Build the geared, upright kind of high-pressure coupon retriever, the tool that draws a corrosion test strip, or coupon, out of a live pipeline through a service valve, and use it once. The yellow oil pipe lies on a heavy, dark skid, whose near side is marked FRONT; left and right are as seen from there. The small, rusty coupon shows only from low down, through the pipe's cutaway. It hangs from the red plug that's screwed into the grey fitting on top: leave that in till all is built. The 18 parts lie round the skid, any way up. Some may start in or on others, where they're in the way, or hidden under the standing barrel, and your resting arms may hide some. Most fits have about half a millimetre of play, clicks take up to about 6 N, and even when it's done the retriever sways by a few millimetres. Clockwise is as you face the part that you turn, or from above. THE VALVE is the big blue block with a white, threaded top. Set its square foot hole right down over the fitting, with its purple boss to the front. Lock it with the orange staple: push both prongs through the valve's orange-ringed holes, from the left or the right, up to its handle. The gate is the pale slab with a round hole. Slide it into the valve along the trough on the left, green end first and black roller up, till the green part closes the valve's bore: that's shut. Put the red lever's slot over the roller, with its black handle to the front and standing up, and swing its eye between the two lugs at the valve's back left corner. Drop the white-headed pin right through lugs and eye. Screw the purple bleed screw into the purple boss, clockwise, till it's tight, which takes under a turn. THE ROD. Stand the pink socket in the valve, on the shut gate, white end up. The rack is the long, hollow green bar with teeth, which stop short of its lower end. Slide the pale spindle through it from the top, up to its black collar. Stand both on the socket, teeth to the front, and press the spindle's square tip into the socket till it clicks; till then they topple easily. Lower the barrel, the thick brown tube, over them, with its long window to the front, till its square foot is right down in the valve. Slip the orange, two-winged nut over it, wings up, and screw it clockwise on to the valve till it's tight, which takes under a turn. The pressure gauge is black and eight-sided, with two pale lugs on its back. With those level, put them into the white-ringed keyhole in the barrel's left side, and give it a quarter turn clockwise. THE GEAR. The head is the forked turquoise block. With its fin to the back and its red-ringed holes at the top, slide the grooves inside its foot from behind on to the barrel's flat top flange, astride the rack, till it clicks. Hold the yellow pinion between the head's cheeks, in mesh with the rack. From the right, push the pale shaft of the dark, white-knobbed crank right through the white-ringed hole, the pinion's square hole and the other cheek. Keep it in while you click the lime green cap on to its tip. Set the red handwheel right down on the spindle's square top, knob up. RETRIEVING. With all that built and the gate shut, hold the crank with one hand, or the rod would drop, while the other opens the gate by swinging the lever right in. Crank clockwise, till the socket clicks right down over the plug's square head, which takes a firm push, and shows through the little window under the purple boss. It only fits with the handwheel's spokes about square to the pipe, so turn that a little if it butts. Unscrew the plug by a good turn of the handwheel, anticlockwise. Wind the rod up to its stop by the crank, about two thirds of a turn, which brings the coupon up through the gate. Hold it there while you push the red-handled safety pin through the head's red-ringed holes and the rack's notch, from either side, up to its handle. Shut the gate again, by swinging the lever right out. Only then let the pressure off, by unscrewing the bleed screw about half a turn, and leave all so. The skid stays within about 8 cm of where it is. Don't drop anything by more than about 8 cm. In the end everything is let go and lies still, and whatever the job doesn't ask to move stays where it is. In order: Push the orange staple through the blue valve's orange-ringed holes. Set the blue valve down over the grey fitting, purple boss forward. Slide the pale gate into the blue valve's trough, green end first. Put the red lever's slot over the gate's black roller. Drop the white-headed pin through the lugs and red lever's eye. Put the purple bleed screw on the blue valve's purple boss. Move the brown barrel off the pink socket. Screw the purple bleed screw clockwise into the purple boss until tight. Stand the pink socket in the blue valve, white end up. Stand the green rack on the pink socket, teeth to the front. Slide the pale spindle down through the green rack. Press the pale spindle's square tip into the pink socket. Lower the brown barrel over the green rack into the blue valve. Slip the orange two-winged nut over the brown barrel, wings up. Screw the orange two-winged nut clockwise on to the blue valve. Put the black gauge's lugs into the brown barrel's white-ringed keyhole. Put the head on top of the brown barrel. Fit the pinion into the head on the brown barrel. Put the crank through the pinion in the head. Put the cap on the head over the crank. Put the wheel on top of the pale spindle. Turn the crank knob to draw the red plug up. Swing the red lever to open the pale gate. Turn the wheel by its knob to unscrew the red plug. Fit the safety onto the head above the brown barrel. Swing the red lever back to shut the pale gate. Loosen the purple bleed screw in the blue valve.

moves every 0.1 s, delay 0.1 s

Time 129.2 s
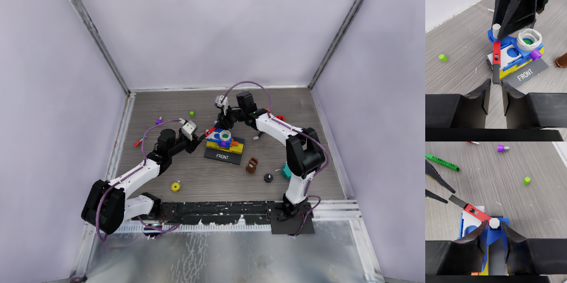C560 R495703389413543523525501597026 L475702370568531566570500428024

R532478483 L469515504499497501500
R527480480501496499500 L466529517498495501500
R519485483501496499500 L477527515498497501500
R519486482501496499506 L478518516502498500505
R521485482501497498506 L479508518505498499505
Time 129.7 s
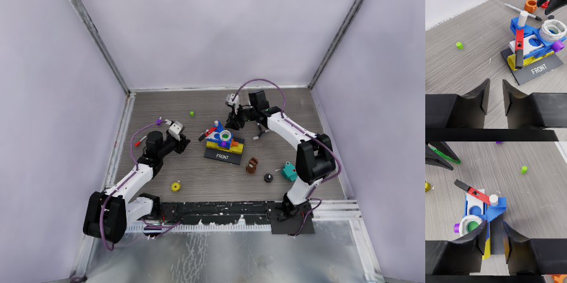C560 R506699386414546523527502596030 L462706373561533572577499436027

R526483479502497498500 L471508524507495499500
R522483481502497499500 L475510519505496500500
R526483476501497497505 L477512518504496500505
R530486471500497495505 L476509520505496500505
R536487466499497493500 L470512524505494500500
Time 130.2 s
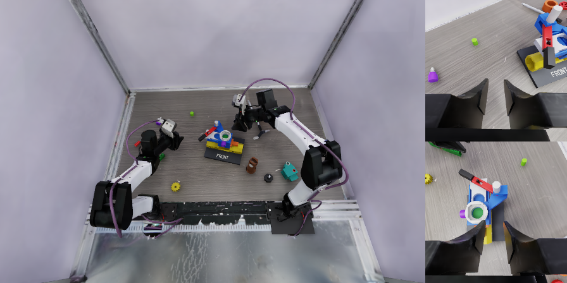C560 R514696382416549524528501596036 L452709380554530578582500443032

R531487469499497494500 L474511519504496500500
R531490466499498492506 L474510519505496500505
R531494464498498490506 L474508520506496500505
R536496462498498488500 L469511524505494500500
R531496468499499489500 L475509520505496500500
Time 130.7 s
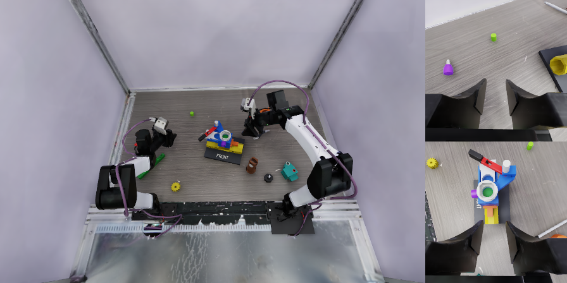C560 R526692372421558521527501596044 L439716389544529585589499454040

R530501466499499487505 L475505522506496500505
R528506463498498486505 L473501527507495500505
R531510459498498484500 L467502531507494500500
R526509465498498486500 L473500527506495500500
R522516465498498486506 L474500525506495500500
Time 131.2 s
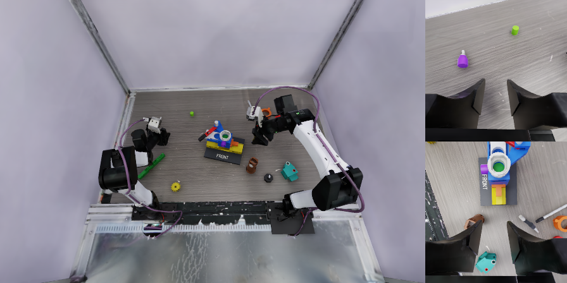C560 R536693361430569520526499596049 L427724395535530589593498464045

R519523465497497486506 L475500524506495500500
R518531460496496484500 L470503527506493500500
R513522468497496487500 L475502522505494500500
R507522475499496490505 L476502521504494500500
R504522482500497492505 L477500520504495500500
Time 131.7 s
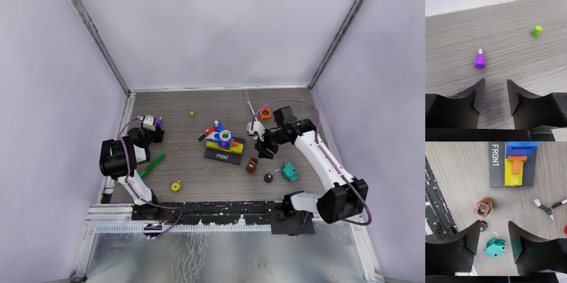C560 R543701349441580515524500597055 L418728402528529591596499471045

R501525483500497493500 L476501521504494500500
R499520489501497494500 L477504517503494500500
R498514495502499496500 L484502511503496500500
R498511498503500498500 L490498509503498500500
R498510498 L492495508503499500500
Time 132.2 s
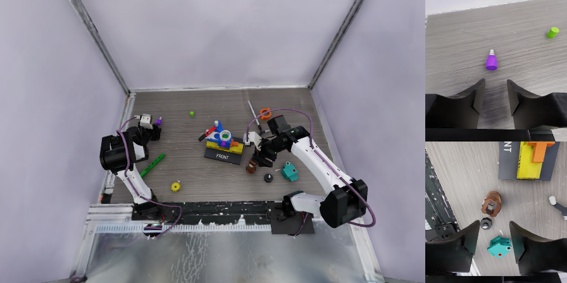C560 R543709343448585510520501598058 L413731406524528593597499476045

R497507499502500499500 L494494507503499500500
R497505499 L494496506
R496505499 L495497505
R497508498 L495497505
R497508497501500499500 L497498503
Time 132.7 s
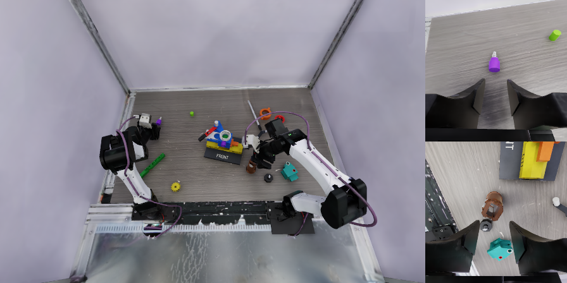C560 R543713342449585510519500598058 L411730408523526594597499477045

R497504499 L499499502
R498500500 L501500500
hold
hold
hold
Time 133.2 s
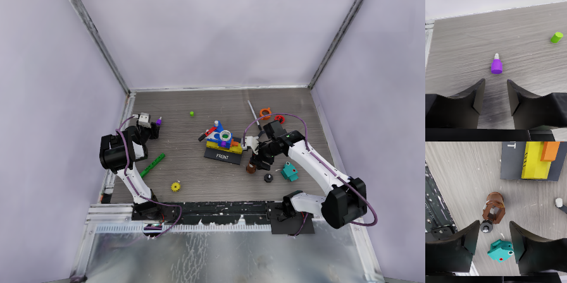C560 R542714342450586510519500598058 L410730408522525594597500477045

hold
hold
hold
hold
hold
